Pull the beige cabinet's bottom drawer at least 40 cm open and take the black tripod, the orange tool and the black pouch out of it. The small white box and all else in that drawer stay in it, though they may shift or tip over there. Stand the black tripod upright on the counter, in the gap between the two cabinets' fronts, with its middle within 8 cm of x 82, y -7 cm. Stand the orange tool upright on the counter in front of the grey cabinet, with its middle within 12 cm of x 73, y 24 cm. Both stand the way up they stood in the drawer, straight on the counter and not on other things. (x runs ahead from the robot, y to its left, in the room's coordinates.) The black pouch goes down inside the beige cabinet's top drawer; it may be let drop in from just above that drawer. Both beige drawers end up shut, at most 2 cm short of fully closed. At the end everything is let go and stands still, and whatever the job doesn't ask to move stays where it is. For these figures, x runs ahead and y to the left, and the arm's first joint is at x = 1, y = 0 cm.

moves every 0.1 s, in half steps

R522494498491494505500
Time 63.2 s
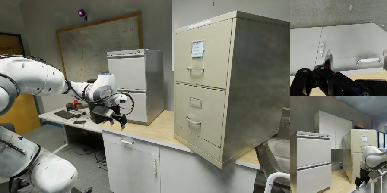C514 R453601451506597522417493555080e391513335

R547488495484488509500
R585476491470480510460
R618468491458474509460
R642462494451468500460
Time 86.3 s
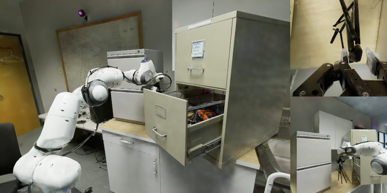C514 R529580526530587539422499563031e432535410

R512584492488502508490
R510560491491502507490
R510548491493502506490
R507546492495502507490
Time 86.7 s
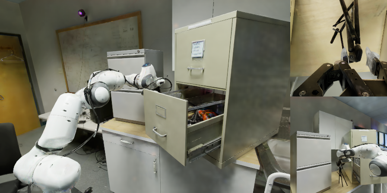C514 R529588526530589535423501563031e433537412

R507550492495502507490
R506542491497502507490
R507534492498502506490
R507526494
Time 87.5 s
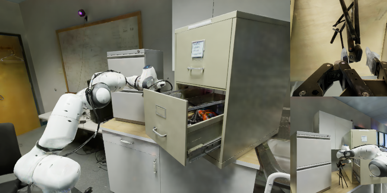C514 R530592526528590534423500564031e433538413

R504514495
R501506498
hold
hold
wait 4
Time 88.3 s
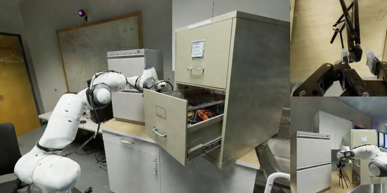C514 R530593525528590534423500564031e434538413

R500502500499500502527
R500502500499500502527
R500502500499500502527
R500502500500500500519
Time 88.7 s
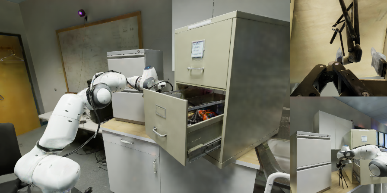C514 R530593525527590534423499564052e434538413

R500502500498500499510
hold
hold
hold
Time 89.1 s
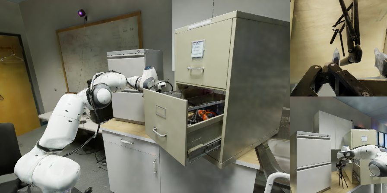C514 R530594525527590534423499564058e434539413

hold
hold
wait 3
R498482495
R497466490
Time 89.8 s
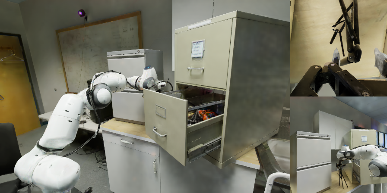C514 R530593525528590533423500564058e434538413

R493442484
R490424477502502501500
R482392465503504499500
R474366453
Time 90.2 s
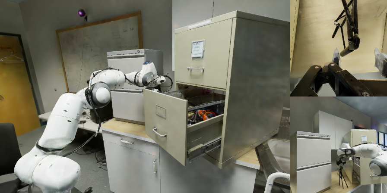C514 R530582523529590533424501565058e433536411

R464346438504506500500
R458336427504508500500
R459344408504512500500
R460358391504514500500
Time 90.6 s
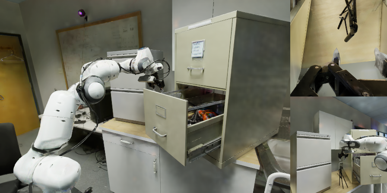C514 R526557514534588533427502569058e430528403

R462380375504516500500
R462400362504518501500
R461422349502520505500
R462434343503520508500
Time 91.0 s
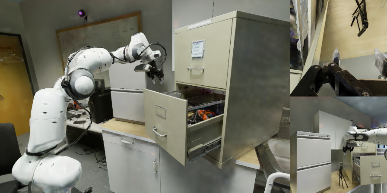C514 R525538495540587530436503577058e424519390

R463454334503520510500
R467466330503518510500
R474496324499514513500
R479518321499512514500
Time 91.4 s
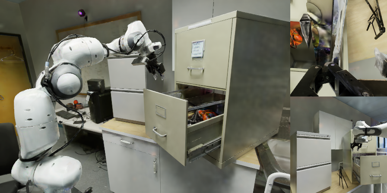C514 R525529469542588523447503585058e420512374

R484548325497508518500
R488566331496508520500
R486584357495504524500
R484594379492500525500
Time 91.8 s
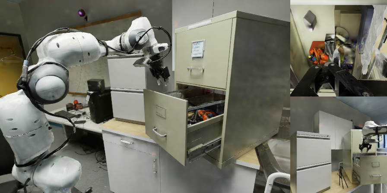C514 R526536444535592517454501589058e417510360

R478594414493496523500
R477588439492494520500
R474574462495492517500
R475562475496490516500
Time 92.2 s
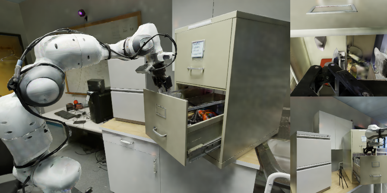C514 R526547433526596510457502590058e416510356

R468542483500488511500
R463526485501488507500
R458516487504488506500
R452510485505488504500
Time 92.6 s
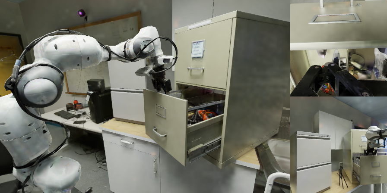C514 R523550431523597509457502590058e416510354

R450508484504488501500
R448510484504490501500
R440510478504492501500
R429512472504494501500
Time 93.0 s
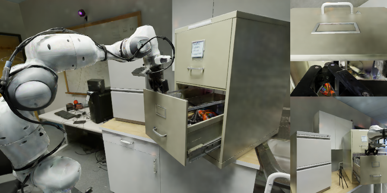C514 R519550428523597510455502589058e413510349

R408512461504494501500
R383512449503496503500
R360512435505496504500
R342512426504496506500
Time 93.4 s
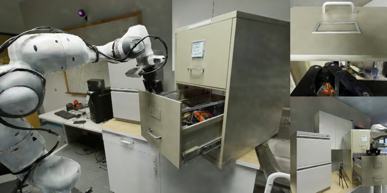C514 R511550424524597510454503589058e408511340

R330512419504496506500
R326512418504496506500
R326514418505498504500
R331518417
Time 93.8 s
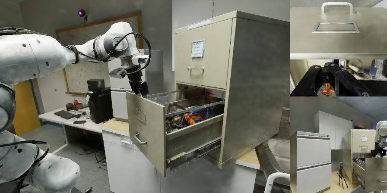C514 R492549414523597511454501589058e399516325

R343520424
R356522429
R379522441
R398522453
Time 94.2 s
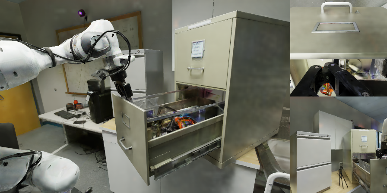C514 R476548405523597511454501589058e391524313

R418522463
R430524470
R446524478
R457524485
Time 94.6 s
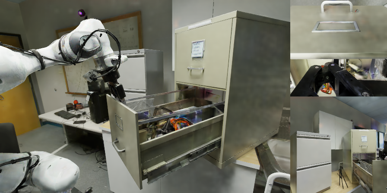C514 R470548402524596512454501589058e387528309

R462524487500498506500
R465524490500498506500
R467522491500498506500
R470520494500496506500
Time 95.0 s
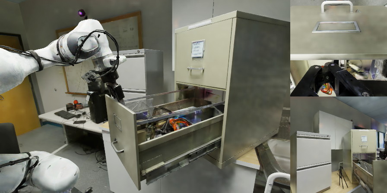C514 R469549401524596512454500589058e386529308

R472520495500496506500
R475518497
R479514498
R481512499
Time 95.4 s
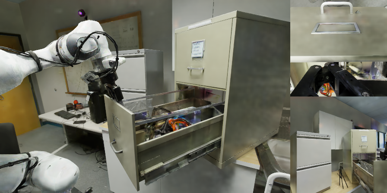C514 R468550401523597512454500589058e386529308

R483510500
R483510500
R500510511500502504500
R518508520500510506500
R536508529499514508500
R553506540499518508500
R574502551498518510522
